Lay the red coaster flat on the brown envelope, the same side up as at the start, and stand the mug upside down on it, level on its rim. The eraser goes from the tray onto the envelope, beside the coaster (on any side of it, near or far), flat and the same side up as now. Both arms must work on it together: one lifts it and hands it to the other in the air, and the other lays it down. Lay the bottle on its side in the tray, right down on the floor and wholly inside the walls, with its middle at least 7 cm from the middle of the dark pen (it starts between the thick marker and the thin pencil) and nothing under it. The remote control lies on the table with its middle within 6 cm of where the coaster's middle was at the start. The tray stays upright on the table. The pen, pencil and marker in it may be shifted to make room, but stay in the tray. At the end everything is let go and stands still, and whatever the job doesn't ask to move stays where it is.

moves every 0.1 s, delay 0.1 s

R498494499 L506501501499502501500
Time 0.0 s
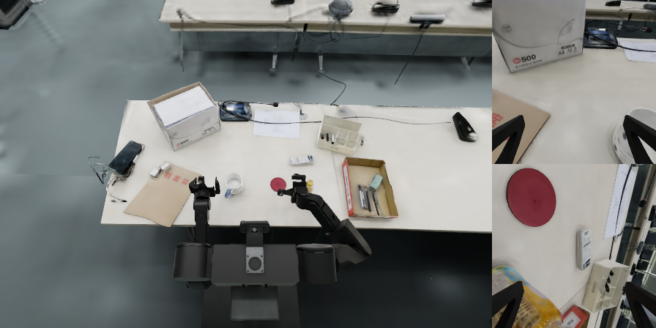C561 R569803395499564577497423564100e627781309 L454796399500531595600497501099e445812283

R497490497 L511503501498504502500
R492473496 L526505503495509504500
R487457495 L536506506493513506500
R490446488506503504465 L551504510492518508500
R496448479506506507465 L558508512490521510500
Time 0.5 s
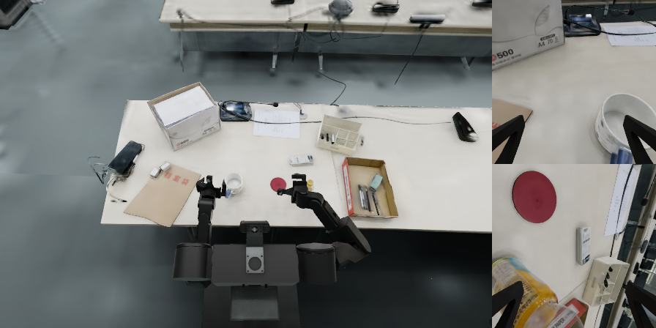C561 R568795392501567575498425567093e627780309 L466799399512541590599502486099e444812287

R513459465505511510478 L564512512489522510500
R529468457505516512500 L564513511488522510500
R547487463504521512500 L566514511488523510500
R551495476505523514500e521486440 L569513512488524509500
R557506487504525516500e513490443 L571513512487523509500
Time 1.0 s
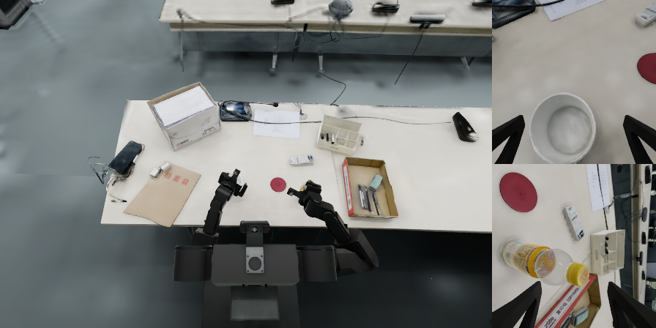C561 R582780378509561578540426554064e632779293 L500805402536565567581514443099e447808310

R562511492503525514500 L571513511486523509500
R565517499502528517500 L571514510486523509500
R568523503502530519500 L569516511487522510500
R568527506502530521500 L567518509486522510500e529462561
R568531506501530521500 L564519508486521510500e530454561
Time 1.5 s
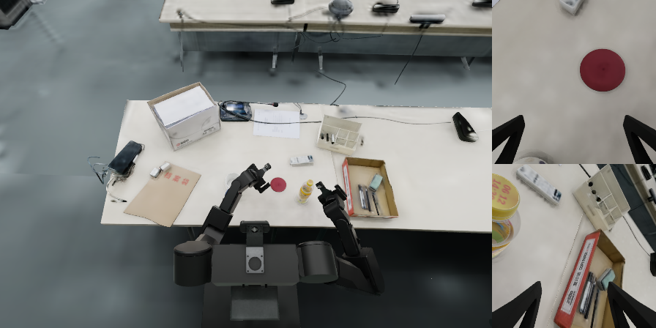C561 R612785378525561575578441521064e631781275 L535811405546582533550506414099e460797335

R570531508501530520500 L549525510490518512500
R569531508502530521500 L543528507489514509500
R570528510503530521500 L524536501492507506500
R569528510503530521500 L507538501496501503500e506486511
R566531510502528520500 L495532500498499502500e495493506
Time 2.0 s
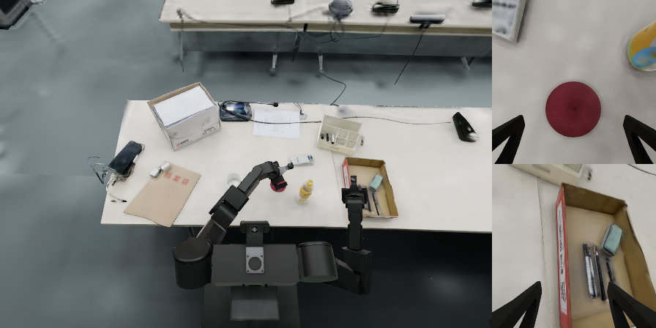C561 R645797382538568563593472474064e623789278 L554821407543589514530501404099e472782353

R562532511502527520500 L489525503498499504500
R556535512502523517500 L491509507
R549536513502520515500 L496502506
R537539512499514512500 L497500505
R528538513499509509500 L497500505
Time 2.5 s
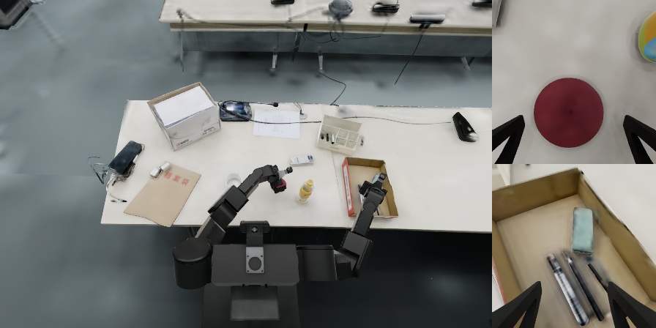C561 R670807389541573554582496444064e621791291 L552828407541590512530499405099e471781353

R516529509498505506500 L497500505e495491508
R508522505497502503500 L497500504e494490509
R502511503 L494501505502500502500
R501505501 L496501503
hold
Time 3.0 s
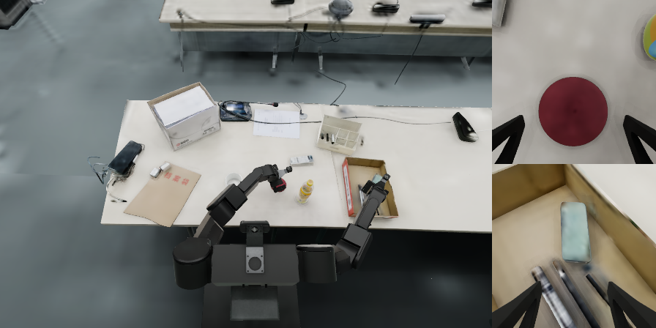C561 R676817392539577551579501438064e621790298 L551827408540591513530501405099e470779355

hold
hold
hold
hold
hold
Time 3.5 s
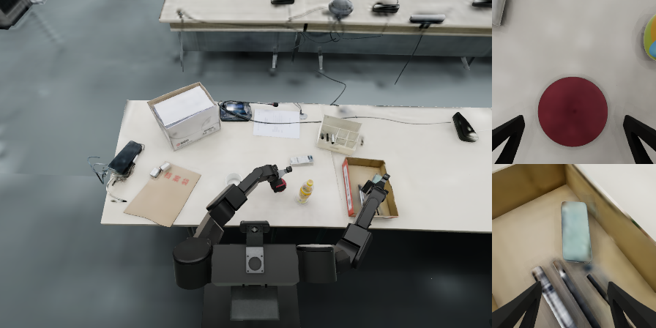C561 R676817392539577551579501439064e621789298 L551828408540591513530500405099e469779355

hold
L501502501
L501505501
L500506501
L500507500
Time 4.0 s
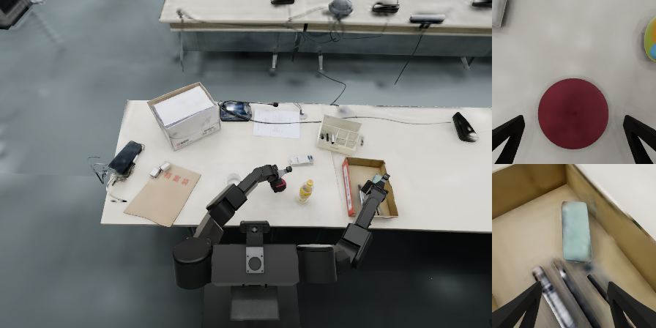C561 R676818392539577551579501439064e621789299 L552828408541590513531500405099e469778356

L502507500
L502506500e502493505
L502507499e502492506
L500506500
L496507501
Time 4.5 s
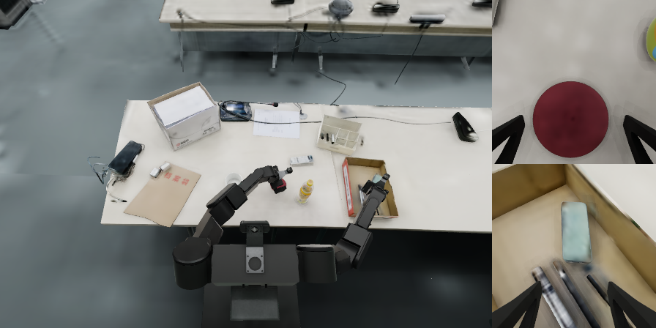C561 R676817392539577551579501439064e621789298 L553831408542590513530500405099e470777357

L497509500
L498510500
L498509499
L499509499
L501509498e503495503
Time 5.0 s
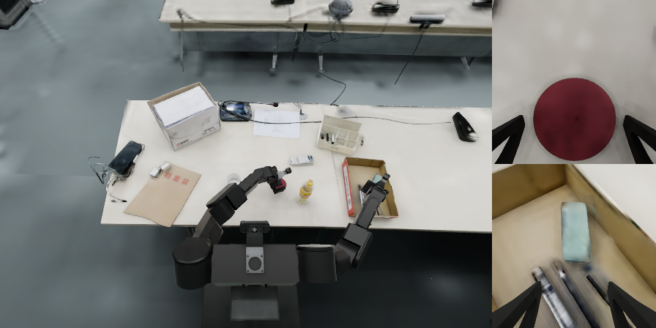C561 R676817392539577551579500439064e621789298 L552833409541590513531500405099e470776357

L501509498e503494504
L499507499
L498507502
L498509501
L499510500
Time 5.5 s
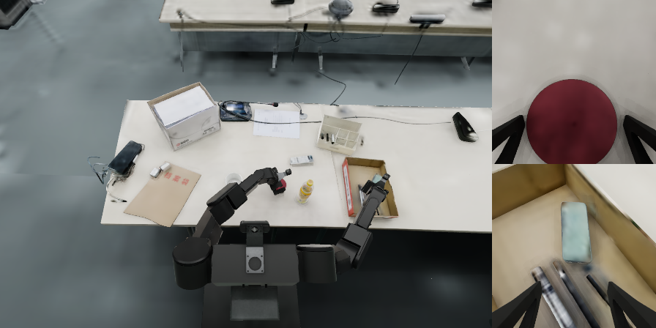C561 R676817392539577551579500439064e622789298 L552836408542590513531500405099e470775358

L500500500500500500500
L500500500
L502499499
L502500499
L502500499500500500484
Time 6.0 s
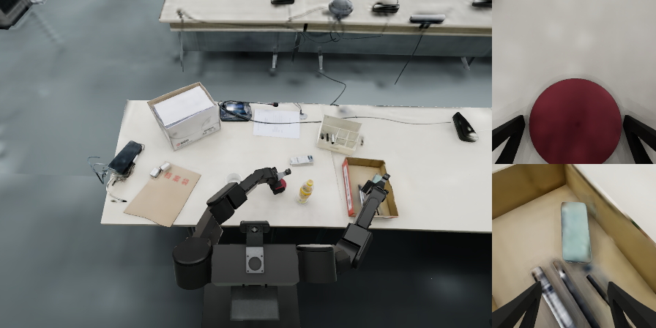C561 R676817392539577551579500439064e622789298 L552836409542590514530500405099e470775358

L502500499500500500484
L502500499500500499491
L503500499500501499494
L502500498500501500494
L500501499500500500494
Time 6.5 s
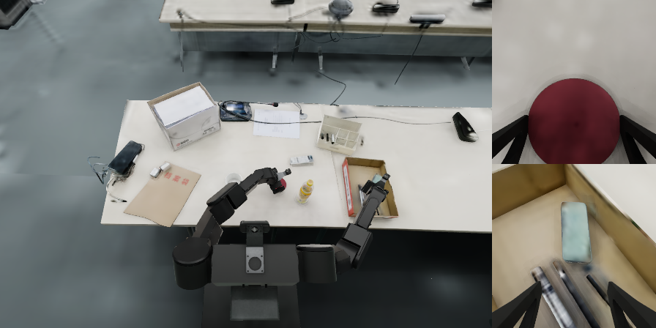C561 R676817392539577551579500439064e622789298 L552836409542590513530500405089e470775358

L500492500500500500504
L501482500
L503467500
L503456501
L503467504502500497500
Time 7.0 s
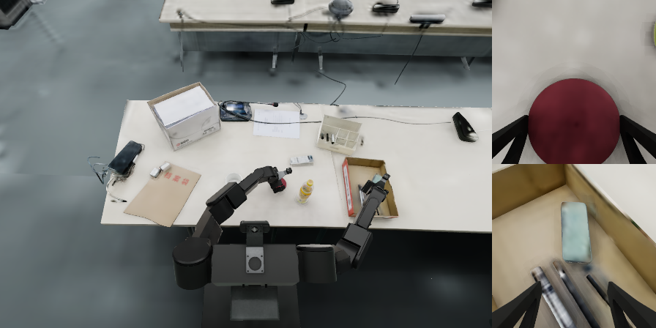C561 R676817392539577551579500439064e622789298 L552831408539591512531499405089e469775358

L504482505503501497500
L501494502
L500496501
L500496501
L500496501
L500497501
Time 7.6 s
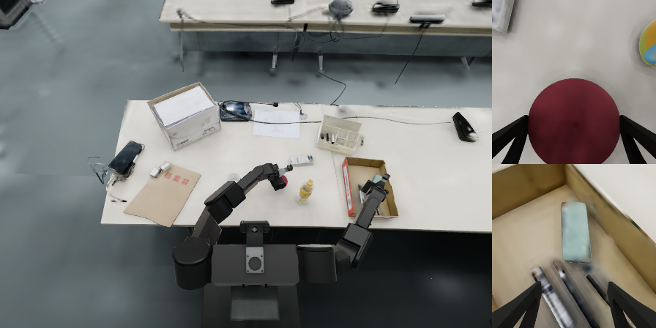C561 R676817392539577551579500439064e622789298 L552825409541590513530500405089e468774359

L500498501
hold
hold
hold
hold
hold
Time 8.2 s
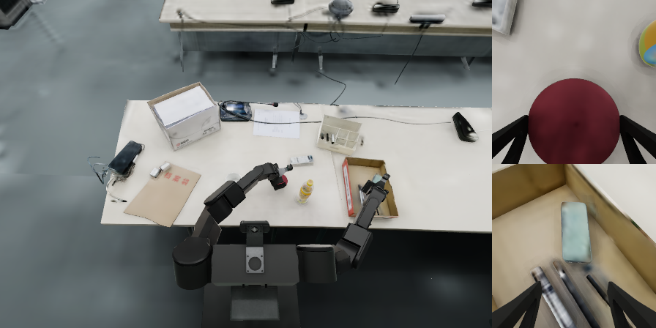C561 R676817392539577551579500439064e622789298 L552824409542590514530501405089e467774359

hold
L494498498
L489496497500499500500
L474493494500497500500
L464491489499497499500
L451489482499497498500
L442487480499496499500
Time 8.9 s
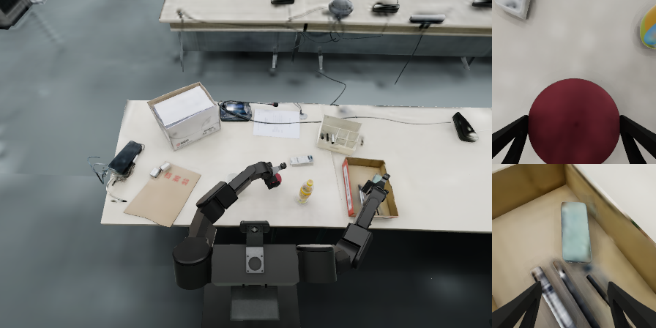C561 R676817392539577551579500439064e622789298 L541819408540590516533502406089e456776357

L440482479500496499500
L440480479500496498500
L441481478500496498500e439496477
L438484479500495499500e438488477
L434488480501497502500
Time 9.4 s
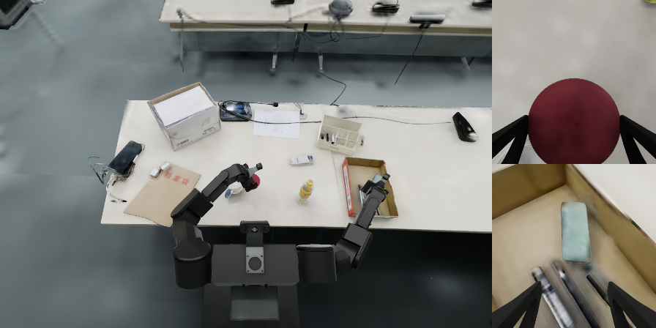C561 R676817392539577551579500439064e622789298 L510808401541589518541500409089e427779346

L438490479500497501500
L439495478499496500500
L436498478499495500500e446476464
L434502480498495501500e447470463
L430506480499496503500
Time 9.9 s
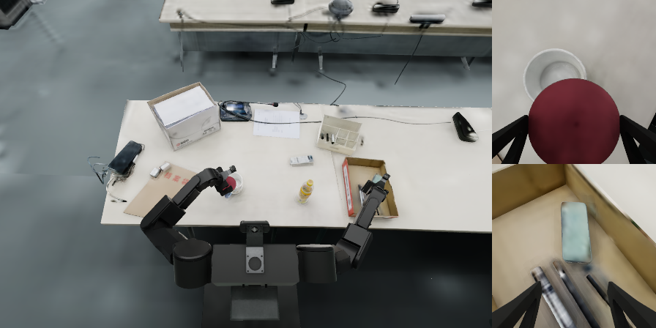C561 R676817392539577551579500439064e622789298 L478802393540589522547501412089e400769332

L436511479498495501500
L435515477497494501500
L433516480498495502500
L431519481498494502500
L428525482496492502500
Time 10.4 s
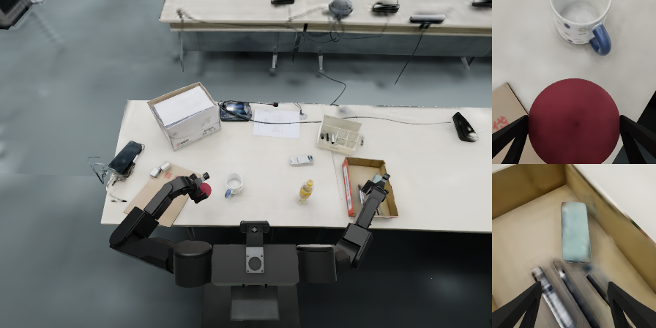C561 R676817392539577551579500439064e622789299 L447804384538589525551502414089e381754313

L425530482496492502500
L425530483497492502500
L423531482496492503500
L426532482496492503500
L429533484496492503500
